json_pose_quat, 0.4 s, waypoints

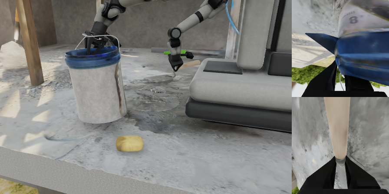R 359 -376 80, 9 -52 -85, -49 72 -49, 21. L 601 225 259, 31 34 -89, -77 64 -3, 16. Camera 97 1037 429, 29 -89 -35, -95 -31 0
{"right": {"position": [0.359, -0.376, 0.080], "rotation": [0.025, 0.258, -0.927, 0.272], "gripper": 0.021}, "left": {"position": [0.601, 0.225, 0.259], "rotation": [0.219, -0.417, 0.878, 0.088], "gripper": 0.016}}

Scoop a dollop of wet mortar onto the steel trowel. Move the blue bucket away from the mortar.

{"right": {"position": [0.384, -0.410, 0.087], "rotation": [-0.016, 0.407, -0.870, 0.277], "gripper": 0.000}, "left": {"position": [0.634, 0.263, 0.281], "rotation": [0.247, -0.376, 0.890, 0.072], "gripper": 0.000}}
